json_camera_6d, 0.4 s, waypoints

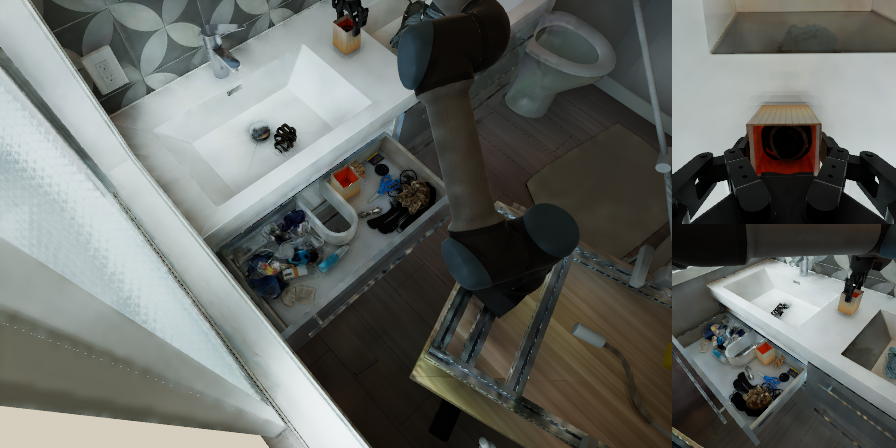R 38 -611 1326, -2 46 89, 65 68 -33, 62. Camera 983, 2 -45 -89
{"arm": {"position": [0.038, -0.611, 1.326], "rotation": [0.756, -0.575, 0.312, 0.654, 0.679, -0.333], "gripper": 0.062}}

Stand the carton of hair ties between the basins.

{"arm": {"position": [0.039, -0.609, 1.330], "rotation": [0.756, -0.575, 0.312, 0.654, 0.679, -0.333], "gripper": 0.050}}
